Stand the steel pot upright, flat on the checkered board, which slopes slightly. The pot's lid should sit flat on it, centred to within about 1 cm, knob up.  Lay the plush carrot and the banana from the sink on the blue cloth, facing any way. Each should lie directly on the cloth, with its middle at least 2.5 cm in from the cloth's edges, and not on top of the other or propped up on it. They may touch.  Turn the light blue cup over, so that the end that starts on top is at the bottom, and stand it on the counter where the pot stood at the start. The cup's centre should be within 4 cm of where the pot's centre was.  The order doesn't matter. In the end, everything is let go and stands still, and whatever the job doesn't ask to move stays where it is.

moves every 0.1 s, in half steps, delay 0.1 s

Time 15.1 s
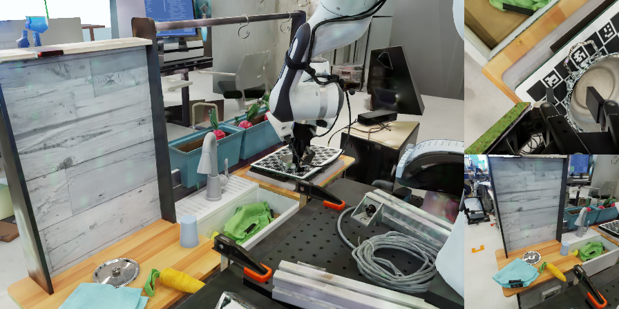C522 R550620524497597522475478594036e564480425

R459432426498480495500
R446454411496476494500
R442468405499472493500
R443476408501470494500
R446478411502470492500
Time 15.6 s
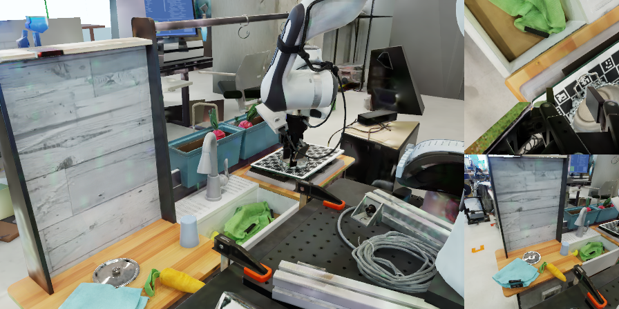C522 R539615512496598519462481591036e560471421

R448478417503470493500
R447474418503470493500
R447474420503468493500
R447472420503468495500
R446472422503468495500
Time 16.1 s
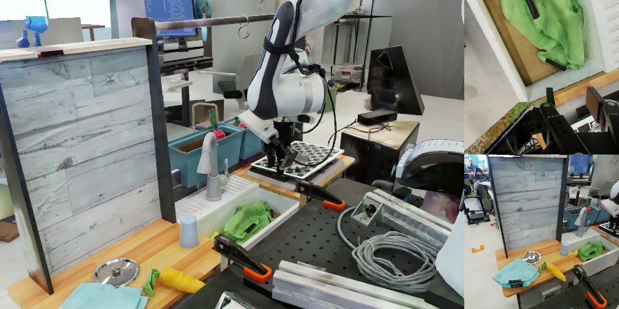C522 R528615499496598517447483583036e555466417

R446472422504470495500
R447472423504470495500
R446472422504470495500
R446472422504468495500
R445472424504468495500
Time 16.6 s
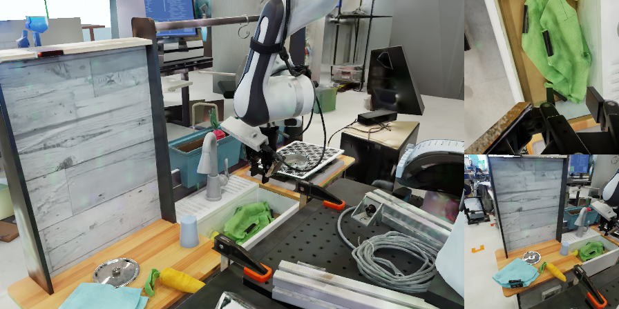C522 R516615485495599515433485572036e549463413

R446472427504468495500
R446472427504470495500
R445472428504470495500
R444474430504470495500
R445476433504468495500
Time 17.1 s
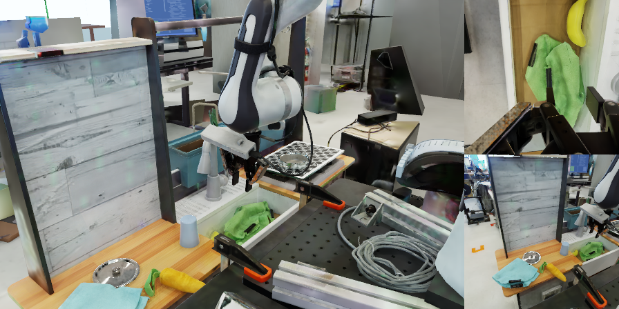C522 R503614470495599513419488557036e542460406

R445478433504468495500
R446480435504468495500
R443480436504470495500
R443482438504470495500
R441484437503470495500
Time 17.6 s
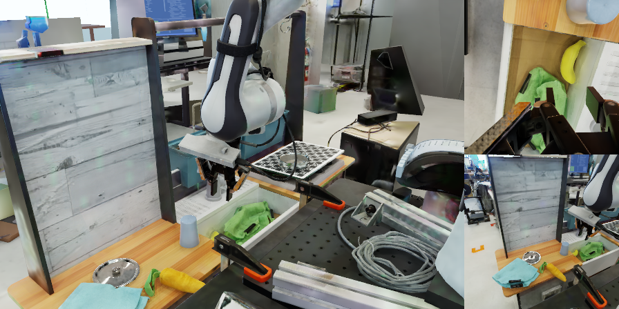C522 R490614457494599512410490542036e536459401

R442486440503468495500
R442488440503468493500
R438490443503468493500
R435494446502470492500
R430496450501470494500
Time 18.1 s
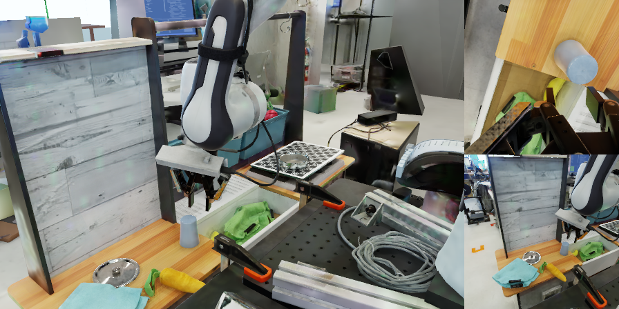C522 R479614445494599511404492526036e531459395

R427500453503470495500
R425506457503468495500
R425512457503468495500
R423516458503468495500
R420516459503470495500
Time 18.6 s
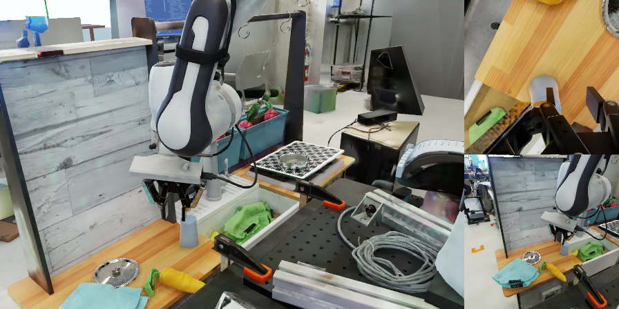C522 R464615433495600508400495506036e525461390

R420516459503470495500
R418516458503470495500
R418516458503468495500
R423514462504470495500
R440512477504478495500
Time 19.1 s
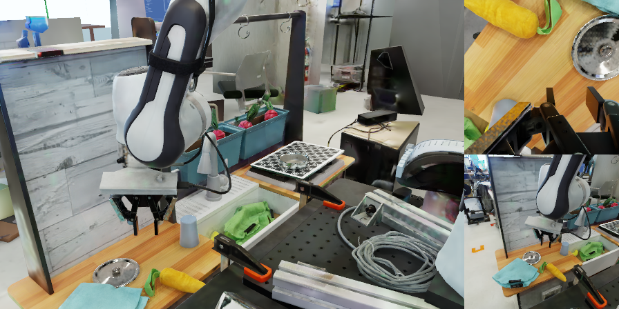C522 R450618422496600506401497488036e520466387

R448512483504480495500
R455510488504482495500
R459508490506484496500
R462506491505486498500
R468506494505488498500
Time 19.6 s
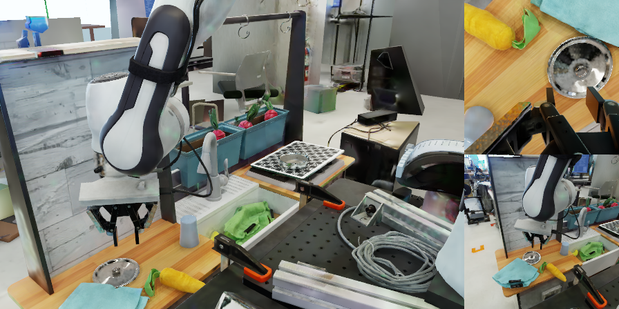C522 R443619417497600505402498479036e518469385

R473504496505490498500
R476504500505490498500
R478504501505490498500
R478504499505490498500
R477502498505490498500
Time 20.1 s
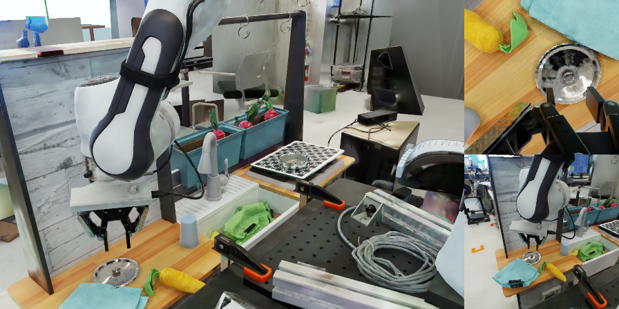C522 R439620414497600505403499474036e516471384

R482502501505492498500
R485500504505494498500
R490500507505496498500
R491500509505496498500
R493500510505498498500
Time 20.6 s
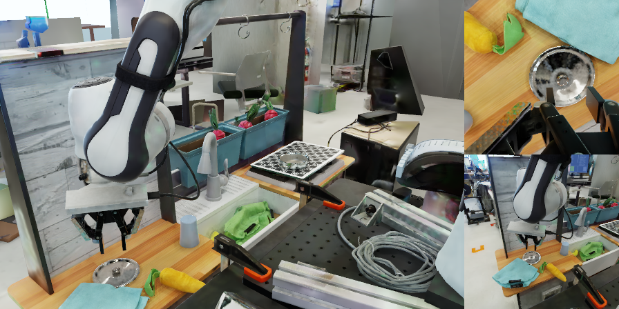C522 R438620413498600505404499472036e516472384

R494500508505498498500
R495500506
R496500505
R498500504
hold
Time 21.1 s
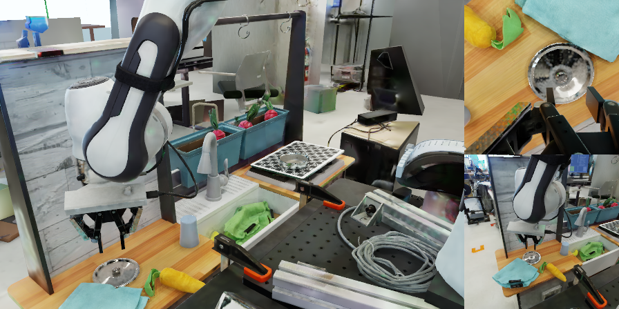C522 R437620414498600506405500470036e515473384

hold
hold
hold
hold
hold
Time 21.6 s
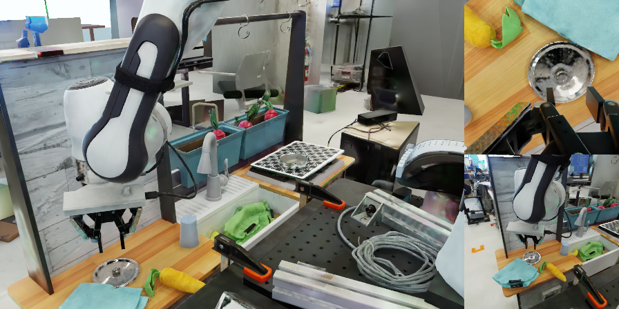C522 R437620415498600507404501471036e515474383

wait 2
R499516502
R497532503
R496552505
R493566506
R490566507
R489562506
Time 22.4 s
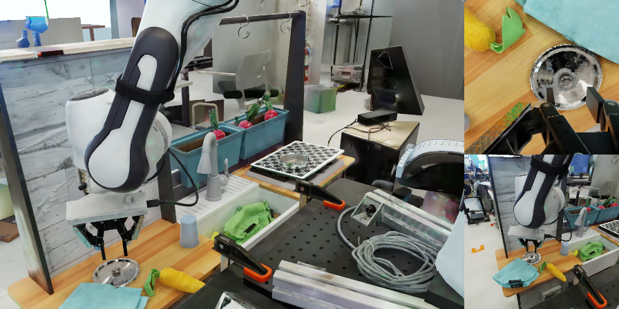C522 R438626415500600507404502471036e514478384

R486550507
R484542506
R484532506501498507500
R484526506501498507500
R487522505501498507500
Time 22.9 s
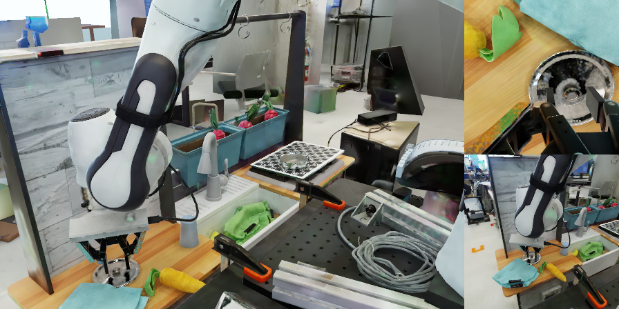C522 R438635415501600507404503471036e512485384

R487518505
R489514504
R489514504
R492516503
R492516503
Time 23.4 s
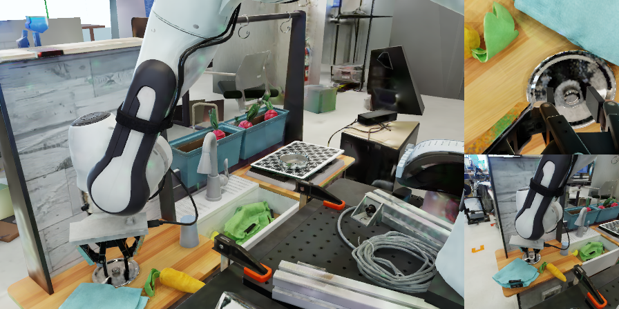C522 R437636415500600507404502471036e512487384

R493516501500498504464
R495516502500498504464
R497516503500498504467
R499518502499498502476
R501518498499498502482
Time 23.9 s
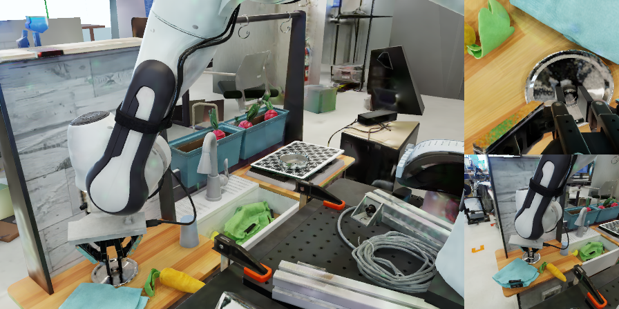C522 R436636416499600508404501471017e512487385

R501516498499498502483
R501502503499498502483
R503486508
R502464514
R503442521
R503430523
R504424520
R509436509
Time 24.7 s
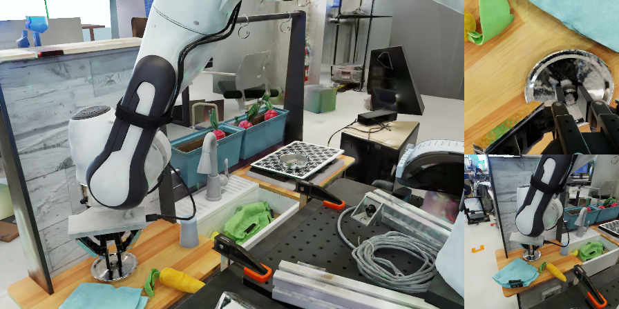C522 R435633419498600509404500472017e512486385

R517450497
R520462490495498496490
R519470487495498496490
R519472487495498497490
R517470488
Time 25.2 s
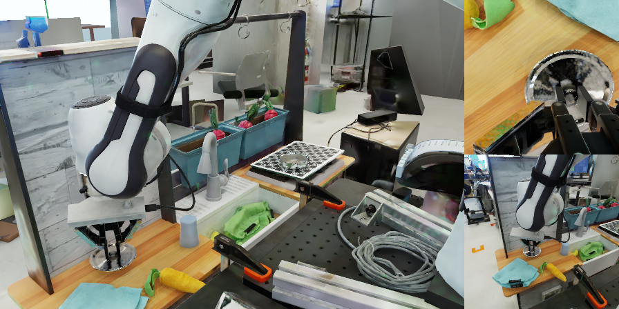C522 R435629421497600509404500472017e513483386

R514472489
R510476492
R507486494
R504496495
R501504498
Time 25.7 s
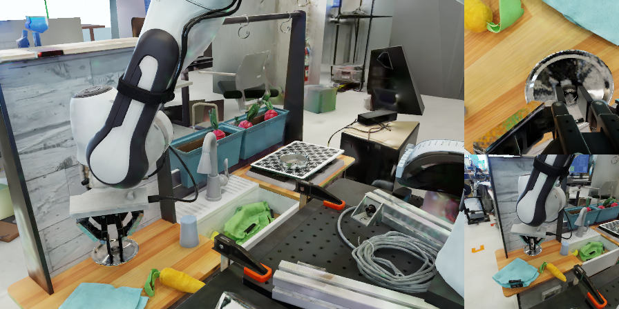C522 R437625420498600507404500471017e515478386

R498508499
R496508500
R493506501
R493506501
R492506503
R492506503
R492506503
R492506503
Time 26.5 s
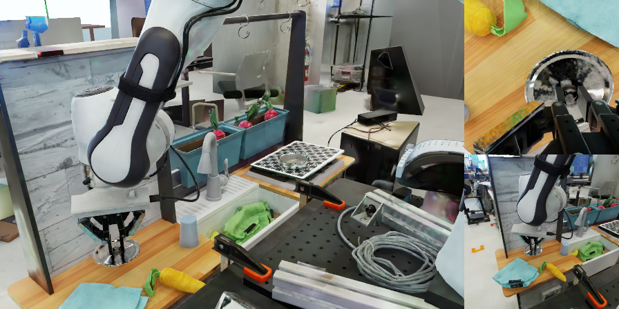C522 R438625419498600507404500471017e515478386

R508498512502496501490
R525490522502494501490
R548478535500490500490
R569468545500488500490
R586456548500486500490
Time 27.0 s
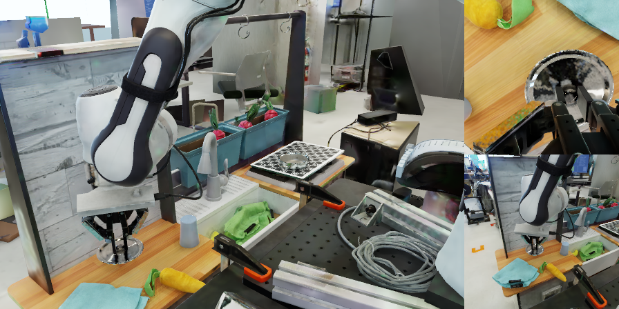C522 R441625423499600506405501468017e517476389

R594446544500484500490
R597438538500484500490
R598436532500482500490
R598436530500482500490
R598438530500482500490
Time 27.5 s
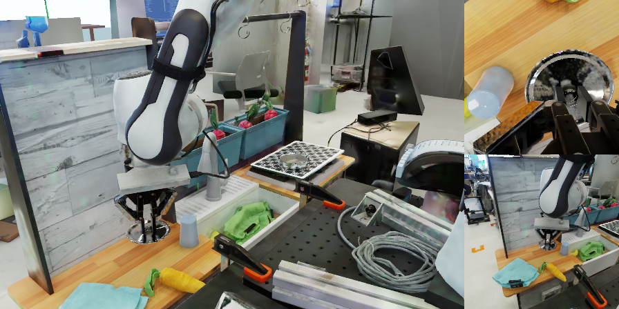C522 R454620433498600505408500461017e524470394

R598442532500482500490
R597446534500480500490
R596448535502480501490
R595452537503480499490
R592454540503482499490
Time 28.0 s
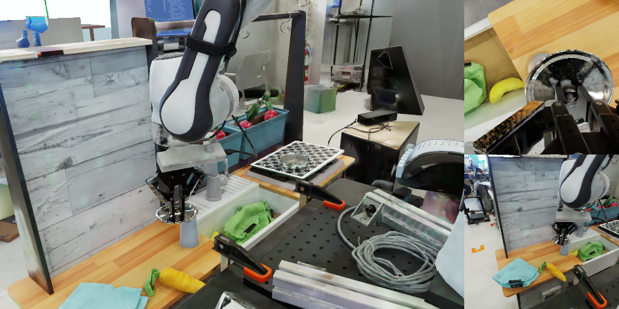C522 R471613443498600504412500452017e535461401

R589456541502482501490
R587460545502482501490
R588464547502480501490
R587468551502480501490
R585470550500480500490
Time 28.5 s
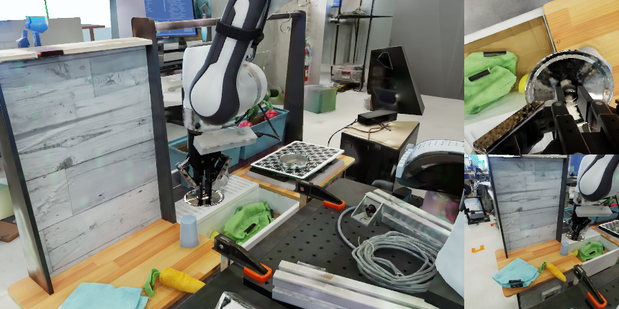C522 R485609454497600503417500444017e545457406

R581474553501482498490
R579476552501482498490
R579480554502482496490
R578484556502480496490
R576486559500480496490
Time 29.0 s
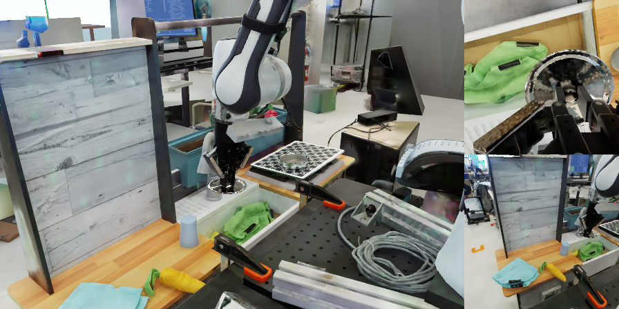C522 R499607466496600503423499436017e555456412

R574488565500482496490
R571492570500482496490
R568496573500482496490
R565502574500482496490
R562504575500482496490
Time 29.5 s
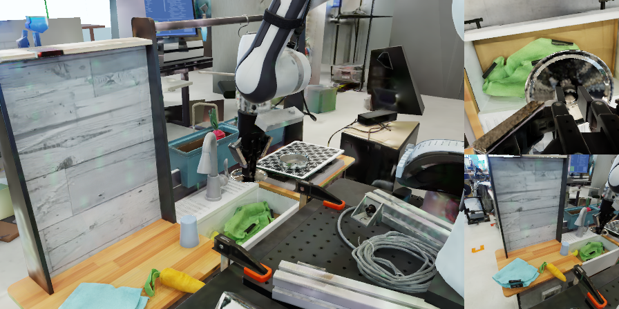C522 R511606477496600502429499430017e563457415

R561506577500482496490
R561504579500482496490
R562504581500482496490
R561502583500482496490
R561502583500482496490
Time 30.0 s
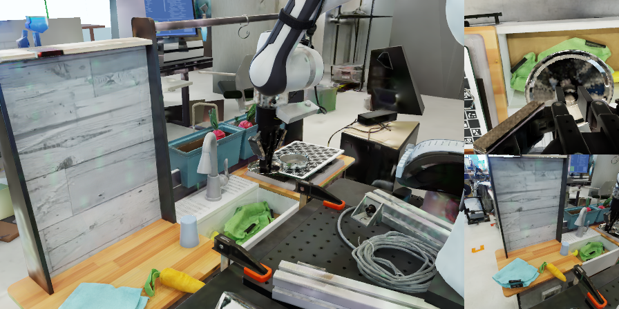C522 R524606492497600501436499423017e571461420

R556502579501482498490
R540502560501486498490
R533502553499488497490
R528502544500490496490
R525500542500490496490
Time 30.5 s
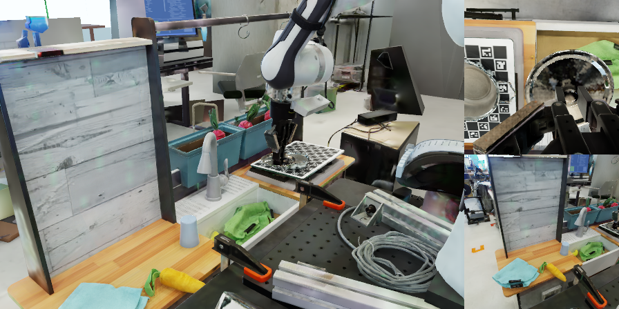C522 R533606503496600501442498418017e577466423

R523498537500492496490
R521500532500492496490
R519500526500494496490
R516500523500494496490
R516500523500494496490
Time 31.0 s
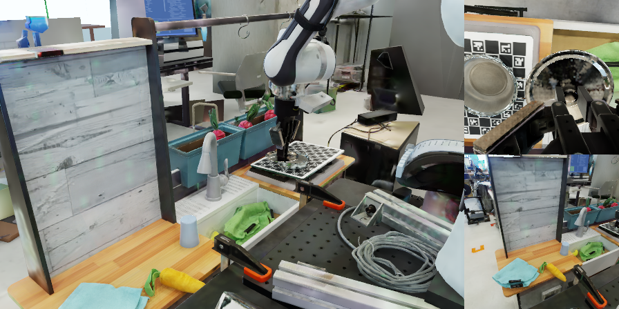C522 R536605508497600501445499416017e578468424

R517498521500494496490
R517498521499494497490
R514500517
R511500514
R507502508
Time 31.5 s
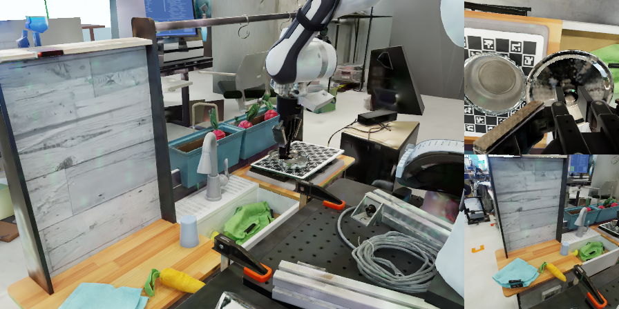C522 R538605511497600500447498415017e579470425

R505500504
R503500503
R505500504
R505500504
R505500503
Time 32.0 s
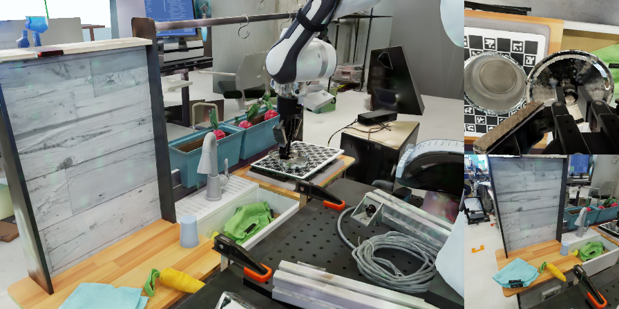C522 R538605512497600500447498415017e579470425

R504500502
hold
hold
hold
hold
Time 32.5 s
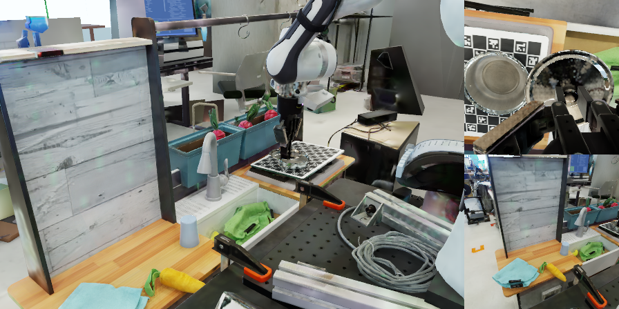C522 R538605512498600500448499414017e580471425

R507504514
R514508531
R524514553
R532520570
R533526581
R533530586
R520526566
